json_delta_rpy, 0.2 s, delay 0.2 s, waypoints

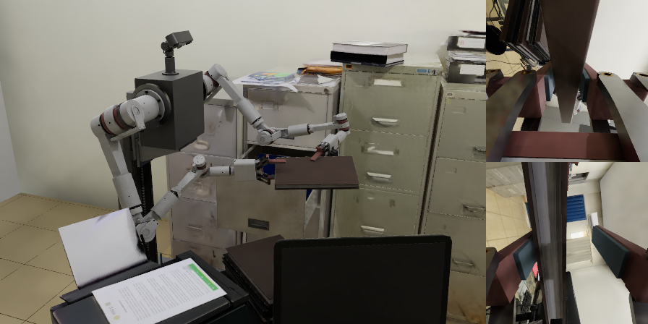R 498 -52 392, 96 25 8, -5 -13 99, 56. L 592 54 394, -24 -96 -16, -2 -16 99, 23. Camera 902 -1615 1007, -32 88 -34, 94 34 0

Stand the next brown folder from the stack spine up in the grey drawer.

{"right": {"position": {"x": 0.1, "y": -1.5, "z": -3.6}, "rotation": {"roll": 0.0, "pitch": 0.9, "yaw": -0.5}, "grip": 0.72}, "left": {"position": {"x": 2.4, "y": -2.7, "z": 8.0}, "rotation": {"roll": -0.8, "pitch": -1.0, "yaw": 0.1}, "grip": 0.00}}
